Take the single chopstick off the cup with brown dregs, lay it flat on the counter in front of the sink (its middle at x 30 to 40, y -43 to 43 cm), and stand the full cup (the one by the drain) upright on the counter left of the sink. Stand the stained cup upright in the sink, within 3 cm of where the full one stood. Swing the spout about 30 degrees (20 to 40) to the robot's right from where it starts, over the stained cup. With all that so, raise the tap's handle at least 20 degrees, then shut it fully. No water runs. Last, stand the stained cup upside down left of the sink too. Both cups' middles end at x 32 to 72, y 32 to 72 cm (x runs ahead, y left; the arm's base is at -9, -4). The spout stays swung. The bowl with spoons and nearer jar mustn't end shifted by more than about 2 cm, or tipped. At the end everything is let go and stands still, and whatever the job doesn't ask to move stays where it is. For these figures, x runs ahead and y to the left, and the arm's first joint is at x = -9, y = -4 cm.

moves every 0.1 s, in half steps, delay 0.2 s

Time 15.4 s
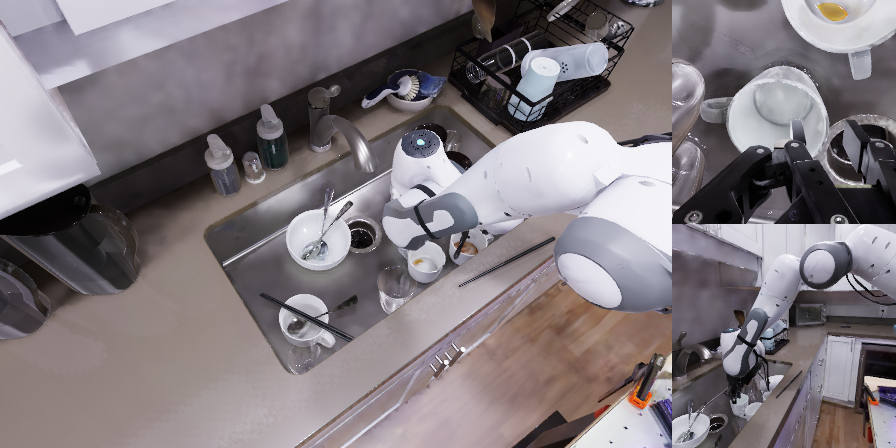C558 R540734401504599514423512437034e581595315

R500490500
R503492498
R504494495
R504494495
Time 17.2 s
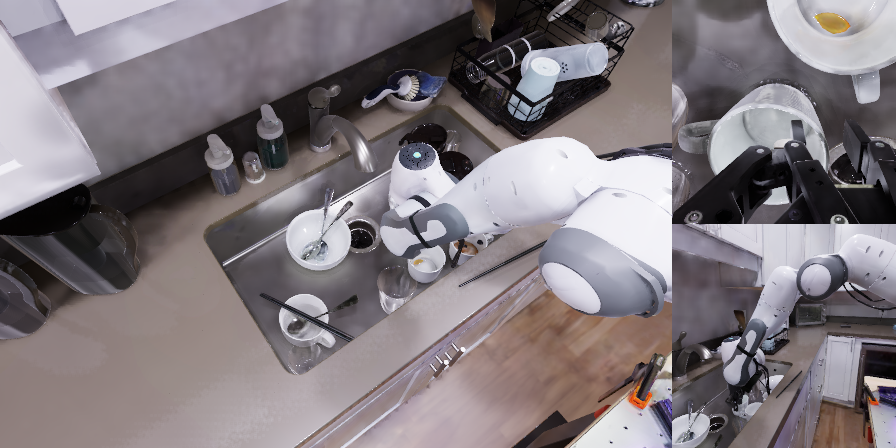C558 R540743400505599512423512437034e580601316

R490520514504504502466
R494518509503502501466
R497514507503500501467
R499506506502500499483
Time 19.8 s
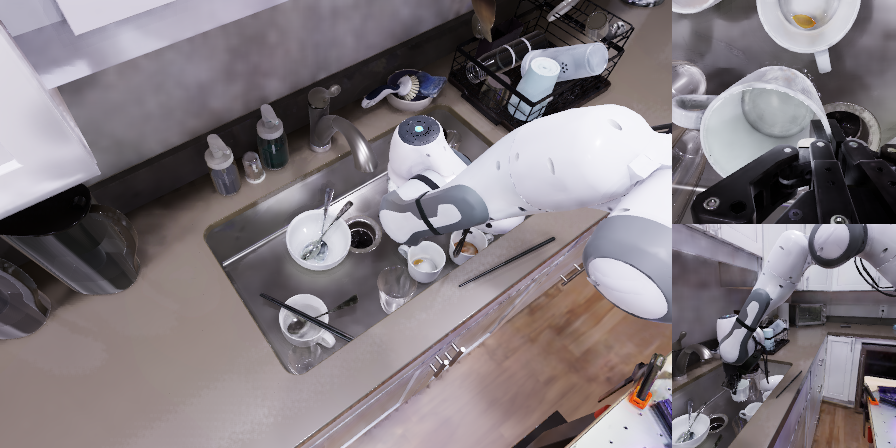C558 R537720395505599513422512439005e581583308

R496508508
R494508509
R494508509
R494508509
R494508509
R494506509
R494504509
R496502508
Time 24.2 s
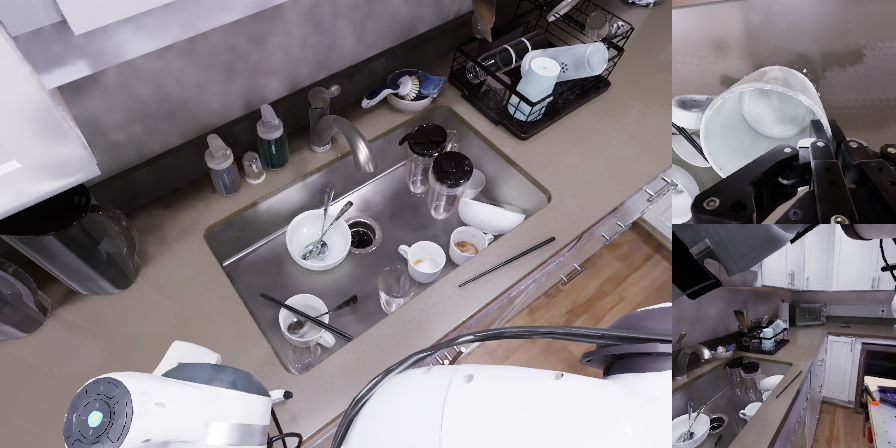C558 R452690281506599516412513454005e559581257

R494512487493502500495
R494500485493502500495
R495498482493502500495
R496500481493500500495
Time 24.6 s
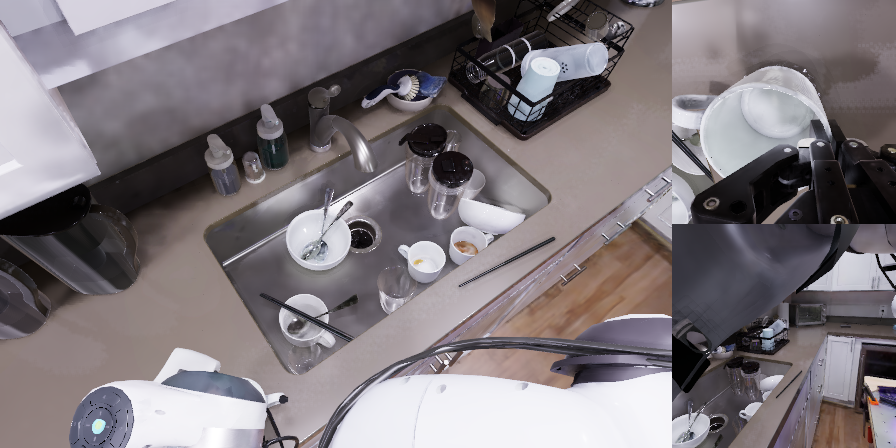C558 R451696282507598516412514454005e557586257

R497502482493500500495
R500502486494500499527
R499500488496498498527
R500500493496498498527
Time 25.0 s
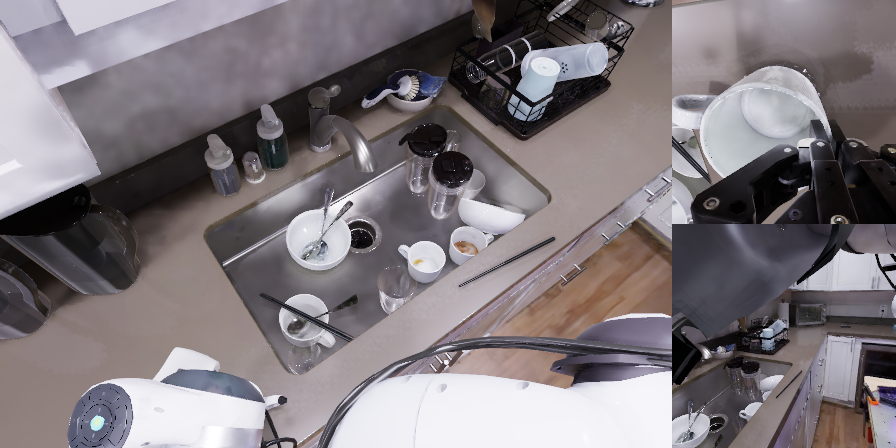C558 R450696281506599515412512455005e557586257

R503504493499496498515
R505510497
R506512498
R506510501
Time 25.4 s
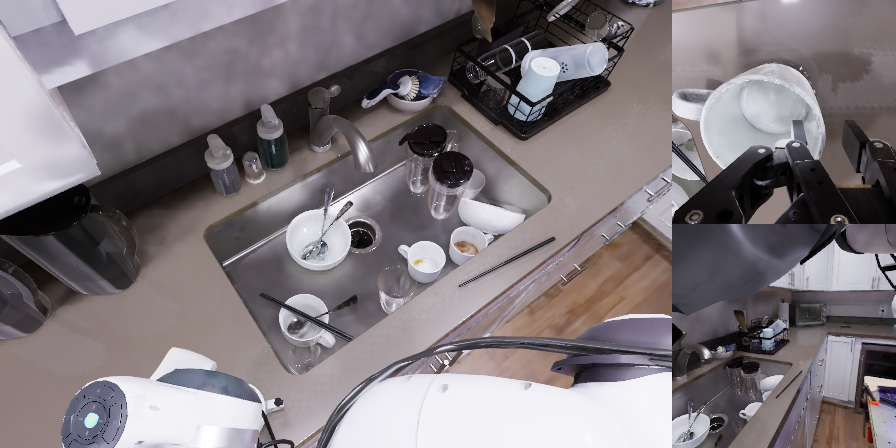C558 R449694280506599513412512455032e557586257

R505508504
R505504504
R502500503
R502498503
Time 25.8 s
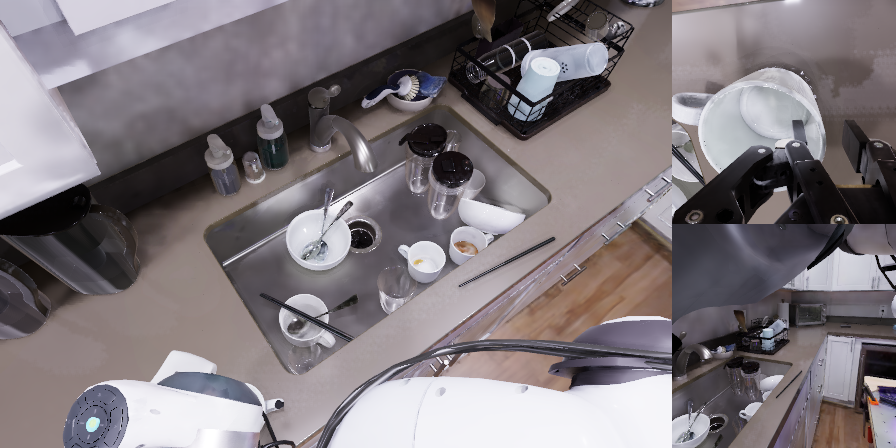C558 R450696279507599513412512454032e557586256

hold
hold
hold
hold
hold
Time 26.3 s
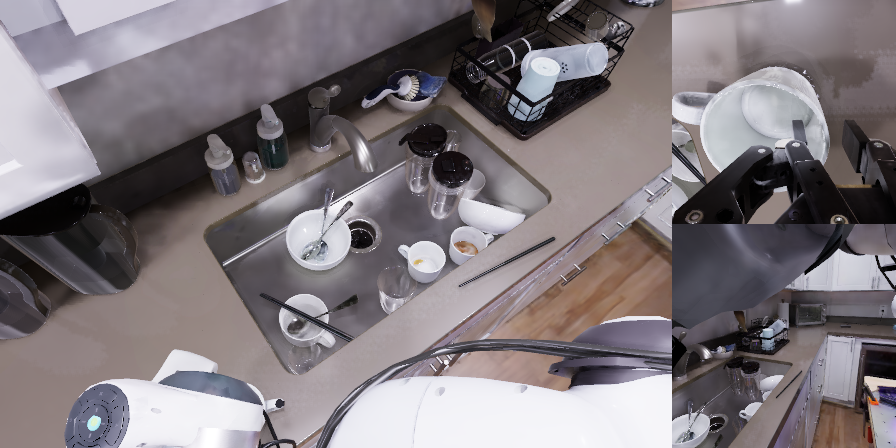C558 R450696280507599513412513454032e557586256

hold
hold
R503496501
R503496501
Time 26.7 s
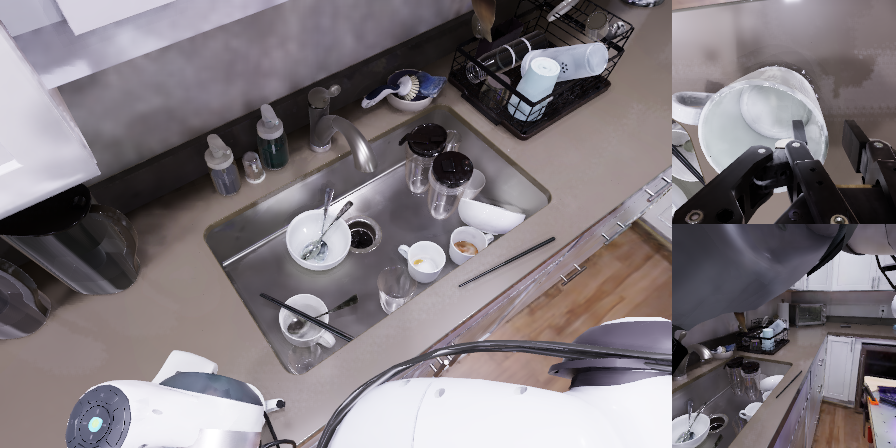C558 R450696280507599514412512454032e557586256

R503444501
R502394499
R511364509499502498500
R524354517498504497500
R556408556497510495500
R584468590498516494500
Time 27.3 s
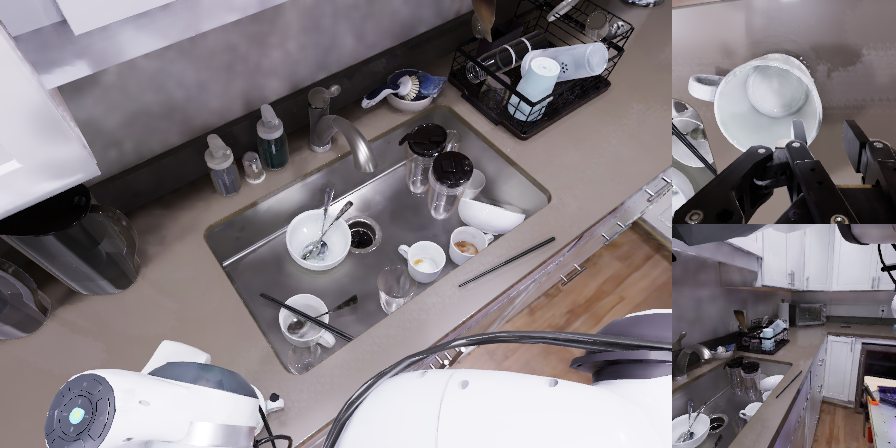C558 R449684281505599513412511454032e559581257

R605522617495520493500
R613546628494520495500
R610550628492520496500
R606542621493520497500
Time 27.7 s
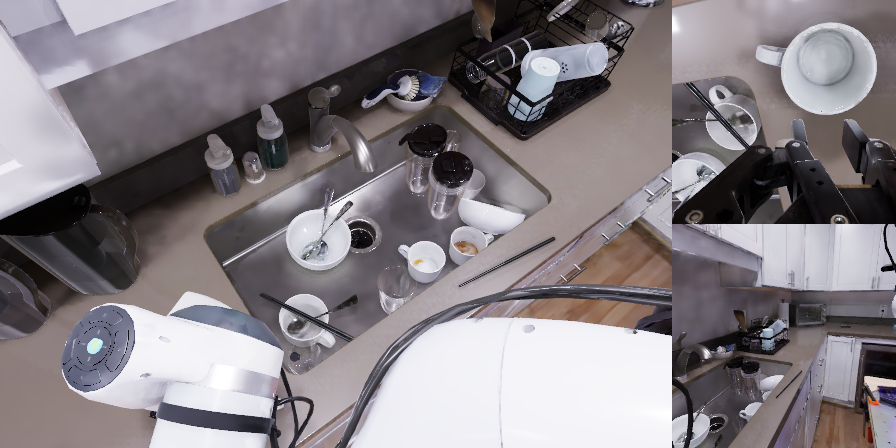C558 R460676294509599513409513461032e565572260

R601534615493520497500
R599528611494520499500
R596526611494520499500
R596528614494522499500
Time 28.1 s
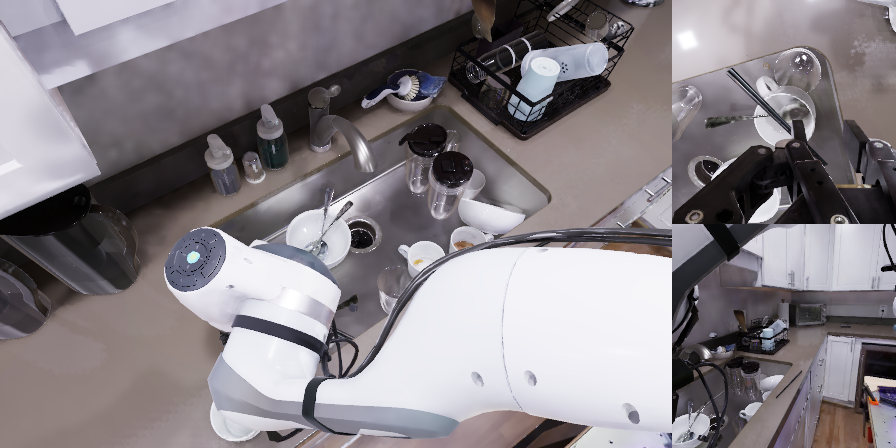C558 R477683315513599510405515471032e569568267

R594530615494522499500
R591530617496520501500
R589532618496520501500
R586532618496520501500
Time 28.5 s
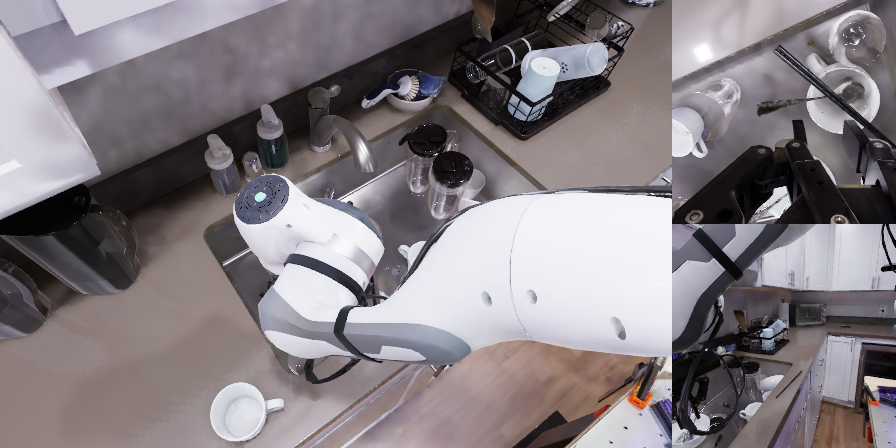C558 R493688334515599506403516482032e572566274

R585534619496520501500
R583538623496520501500
R579548621497518499500
R577560619497516499500
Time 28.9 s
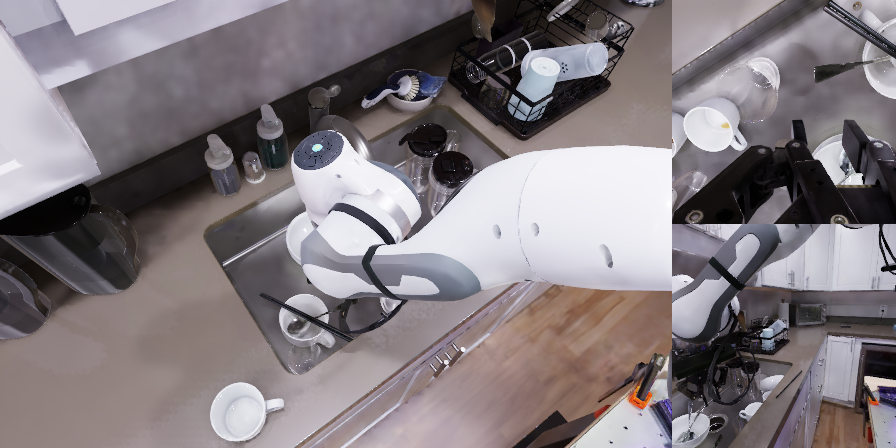C558 R509692353516599502402517493032e575566282

R576582603499512498500
R574600590499510498500
R574620568
R575636553
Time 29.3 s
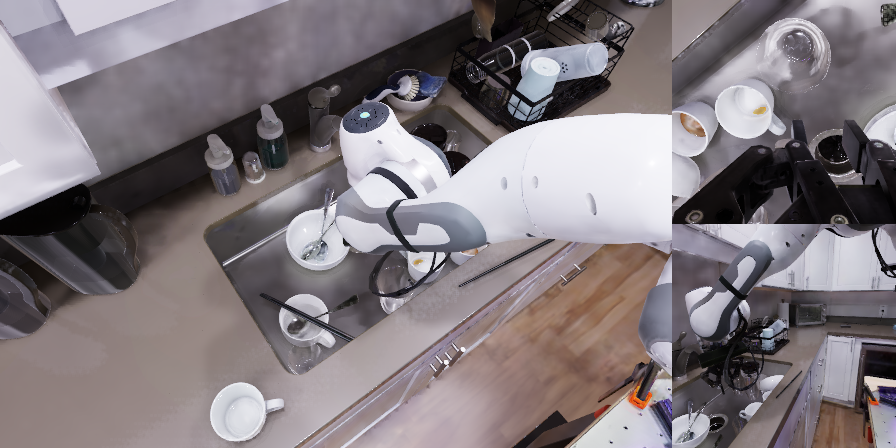C558 R525698369517599499401517502032e577569290

R576644540
R576646533
R546626521
R516604513
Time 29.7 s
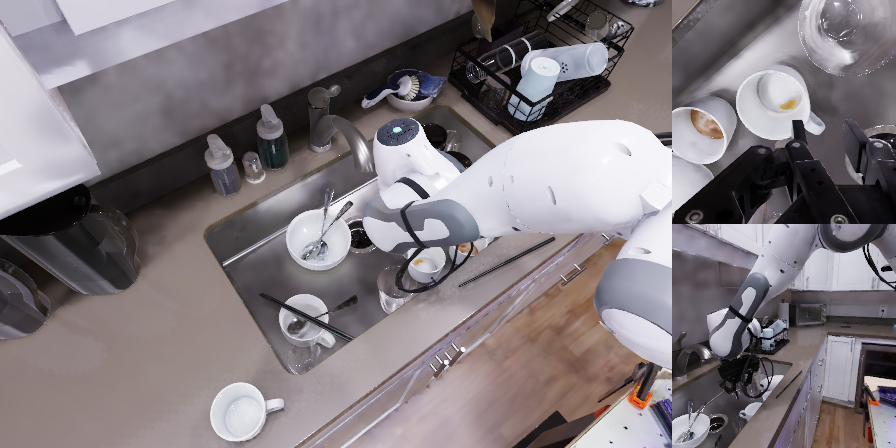C558 R540716377518598499402518505032e576577297

R488568508
R473538504
R469520507
R470514509
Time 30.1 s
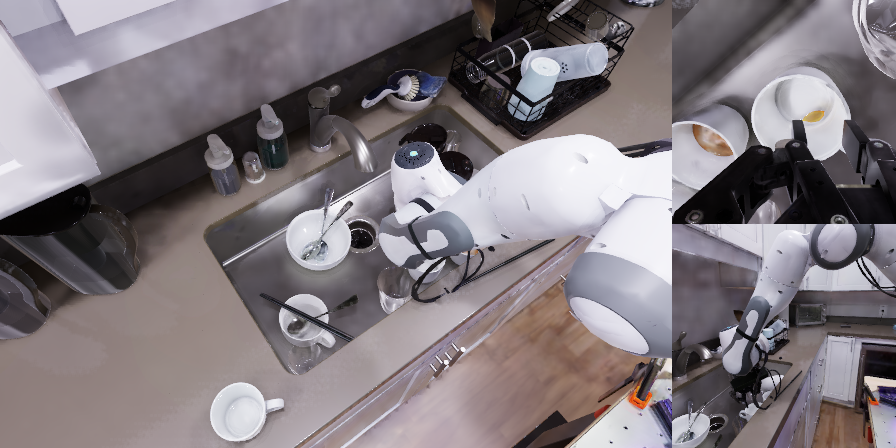C558 R548729378519598500402519505032e575583302

R474514511
R474516508
R478516508
R487516506
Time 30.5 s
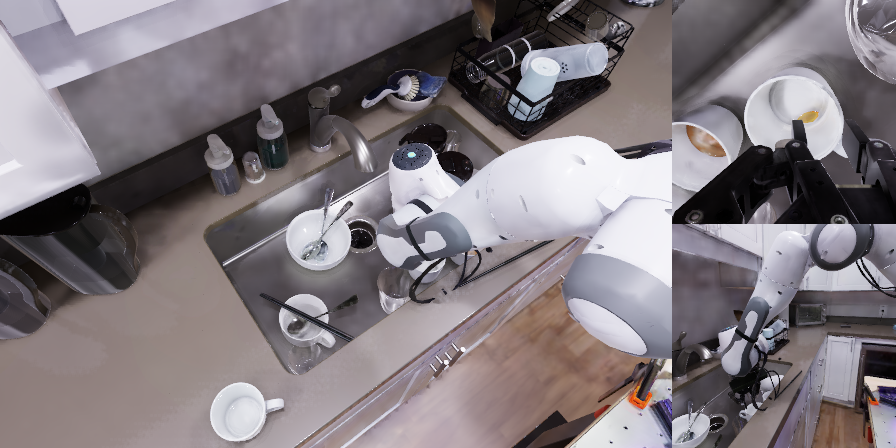C558 R546729378518598500402518505032e574584302

R495512506
R499506503
hold
R501496497
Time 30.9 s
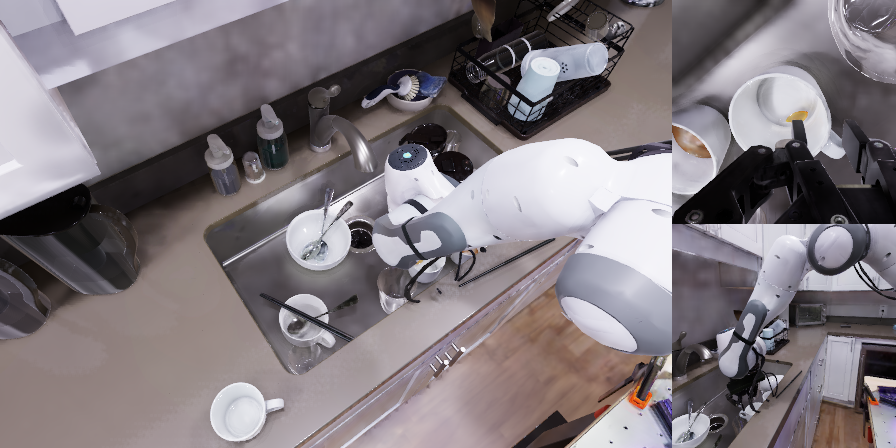C558 R544732379517599499402517504032e574586303

R501494497
R501494497
R502494496
R502494496
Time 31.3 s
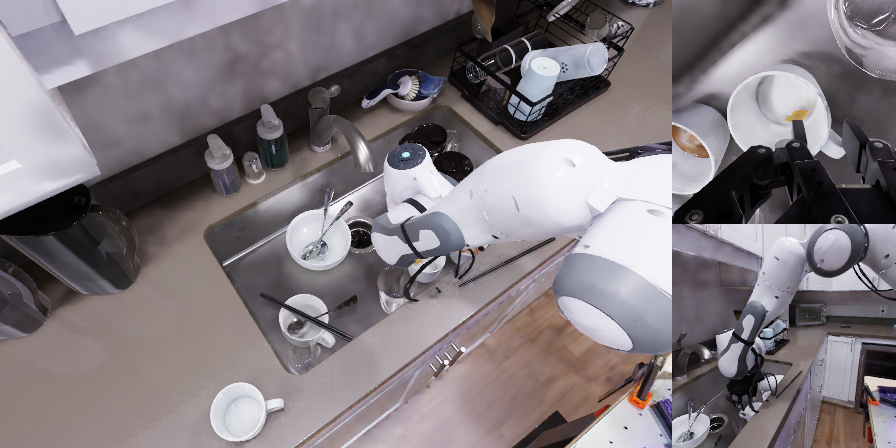C558 R544732379517598499402517504032e574587304

R502494496
R502494496
R502494496
R502520496
R504544495500498500500
R504568495
R504588499
R502576506
R497558514
R494536519
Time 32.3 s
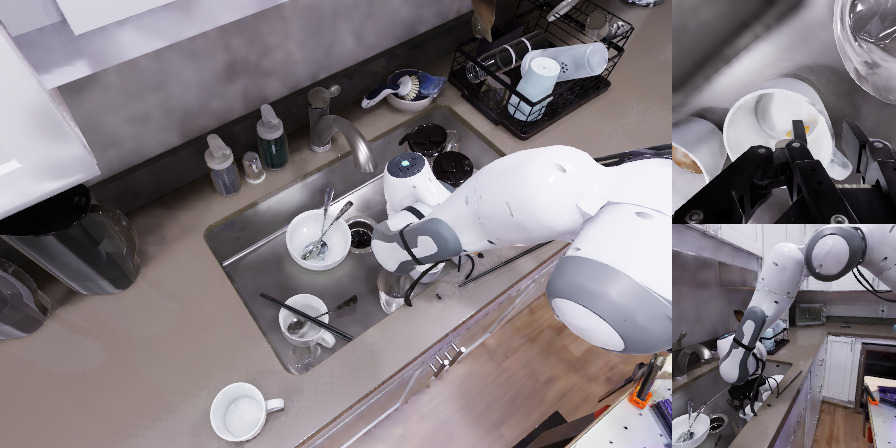C558 R545738377518598497402518503032e573590304

R491520518
R491514518
R493514515
R495516511503498501468
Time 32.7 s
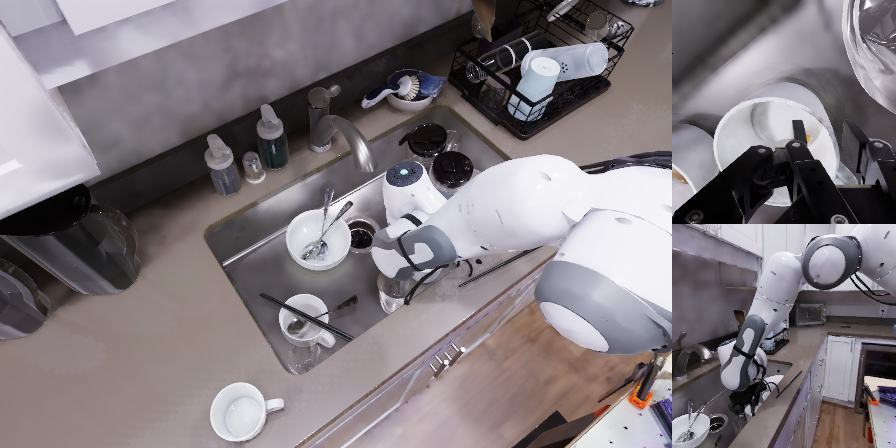C558 R545742377518598498402518503032e572594305

R497516507503498501468
R498512504502498499469
R499506503500500500485
R502502499500500500495
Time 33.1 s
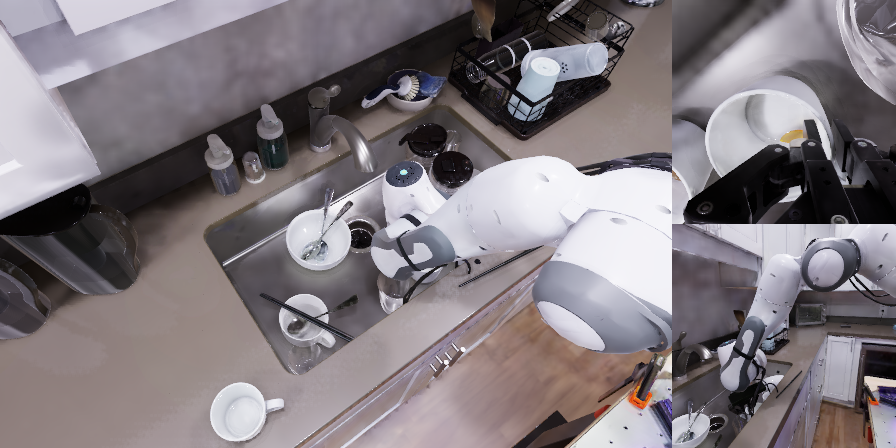C558 R544743379517598499402517503010e572595306

R503502498499500498495
R503474498499500498495
R503446498
R503446498
R505446497
R505450494
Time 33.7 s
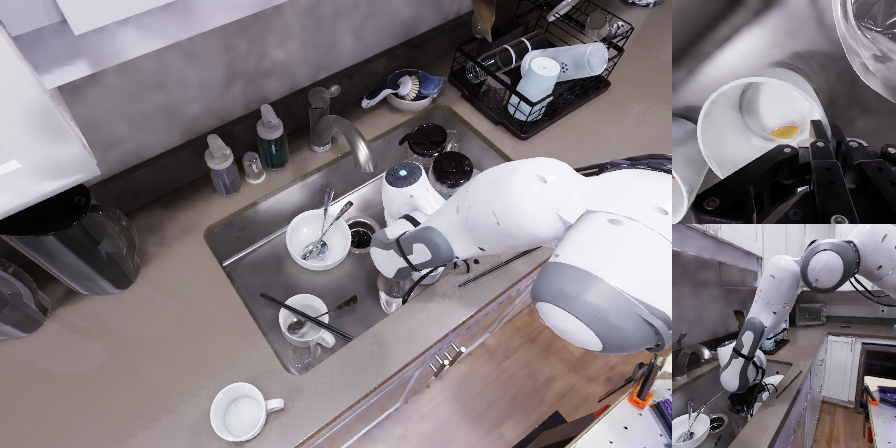C558 R544743379517599500401517503006e572595306

R509456492
R510460490
R512462489
R510464490
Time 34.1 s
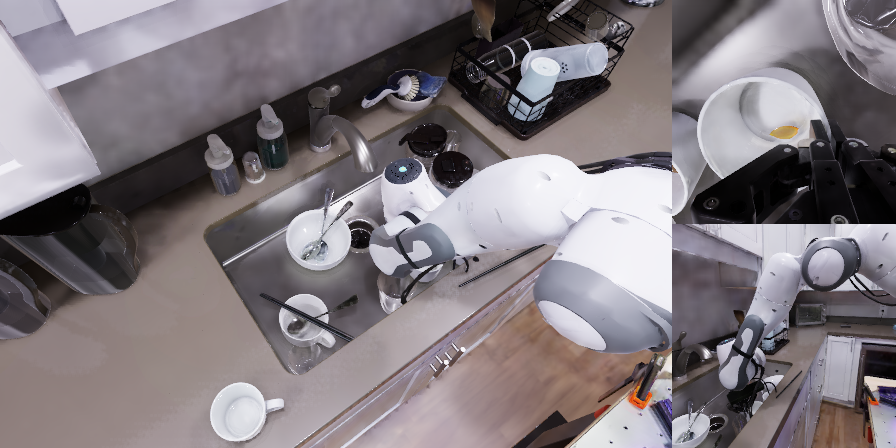C558 R543741380516599500401516503006e572594306

R509470492
R508480490
R505492494
R505502497
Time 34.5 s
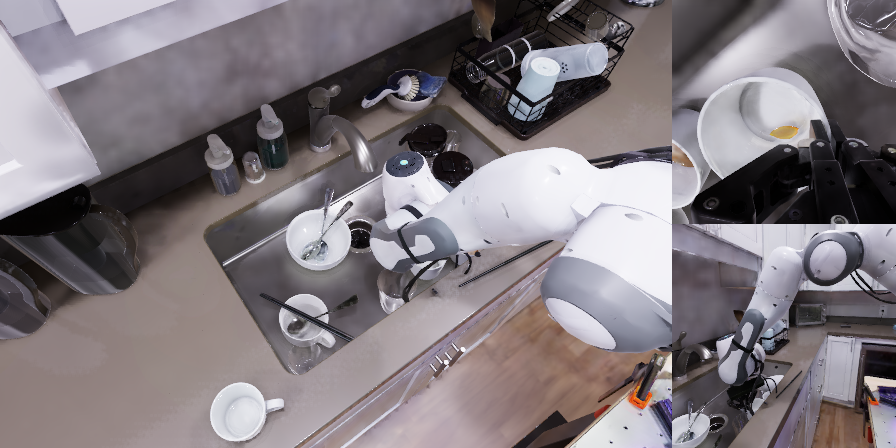C558 R544737379517599498402517503006e573591305

R504508502
R502508506
R498506508
R497506509
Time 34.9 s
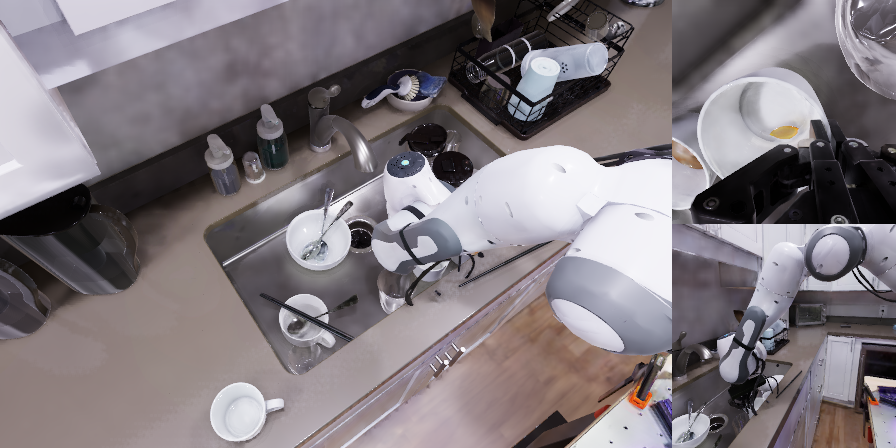C558 R545736377518598498402518502006e573589304

R494506509
R494506509
R496506508
R496506508
R496506505
R496506505
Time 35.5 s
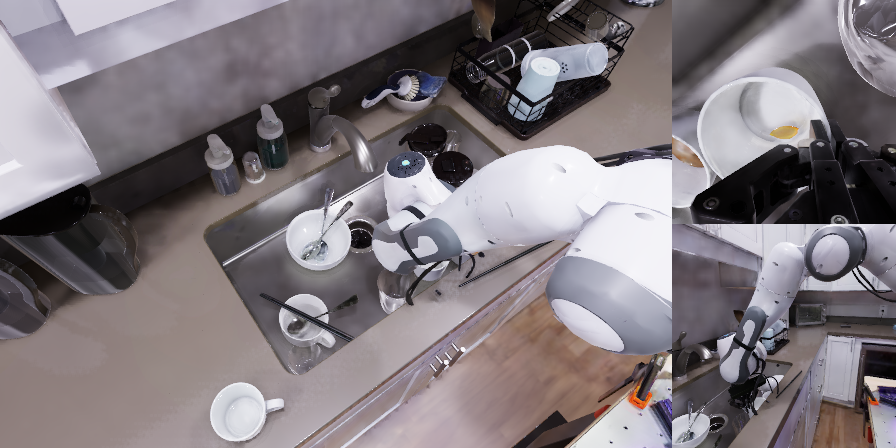C558 R545736378518598499402518502006e573589304

R496506505
R498506504
R498504504
hold
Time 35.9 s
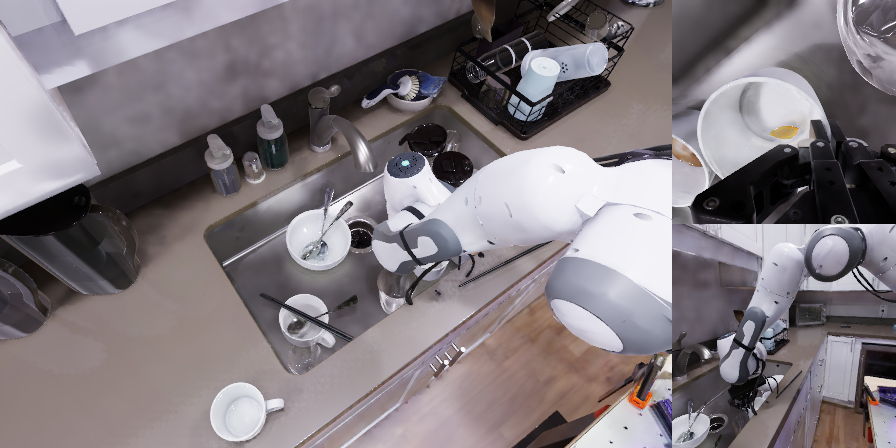C558 R545736378518598499402518502006e573590304

hold
hold
hold
hold
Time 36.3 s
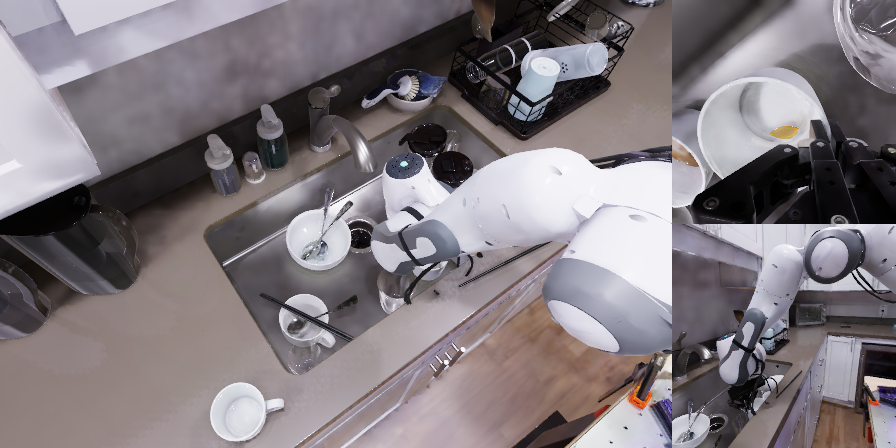C558 R544737379518598499402518502006e573590304

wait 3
R495500511500474500495
R490502524500450500495
R486506536498428501495
R482510541497418502495
R484514547497414502495
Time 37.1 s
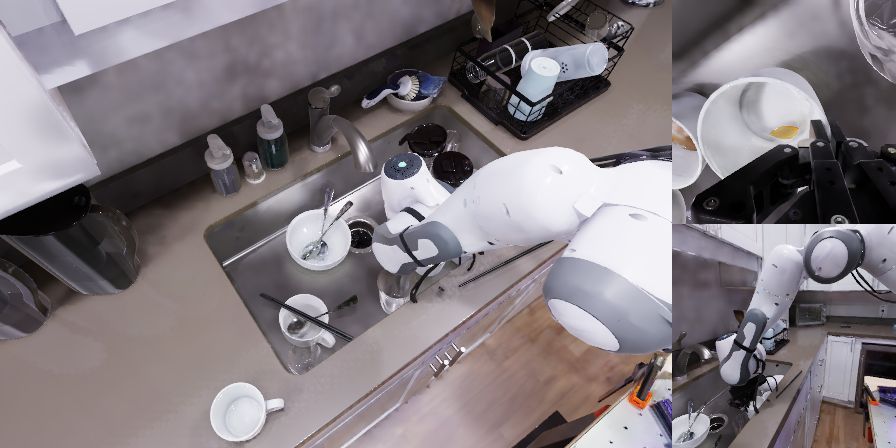C558 R544736381519598502402519490006e573591305

R486514551497412502495
R492514555497412502495
R493512556497412502495
R497510558497412502495
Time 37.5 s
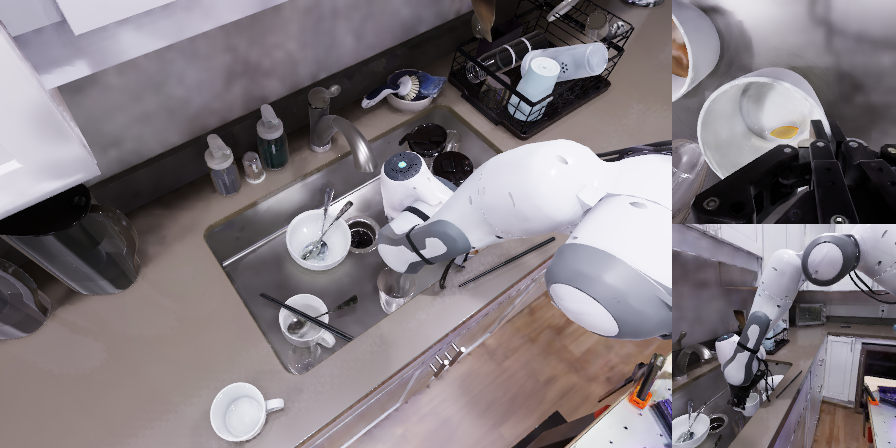C558 R543737388517598509415519451006e576592309

R498510560498412504495
R497514548498426504495
R495518538498442504495
R490524521498464504495
